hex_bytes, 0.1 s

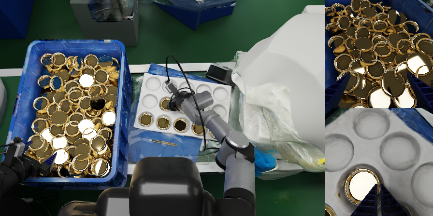R 41 1272 541, -37 81 46, 77 -1 64, 8. L -435 962 222, 32 60 73, 92 0 -40, 103. Camera 1304, -1 93 36, 100 1 0

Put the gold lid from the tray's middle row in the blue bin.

7F47F1811800800800EDC800800800800800800000
